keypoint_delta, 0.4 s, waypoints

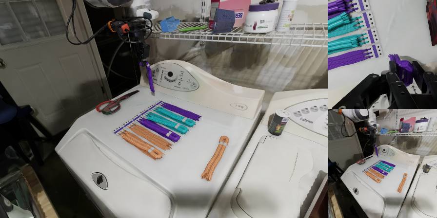R -117 235 718, -1 100 2, -56 -2 83, 30. Camera 446, -5 57 82, 100 8 0

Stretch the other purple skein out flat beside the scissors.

R459580492489499525515501467
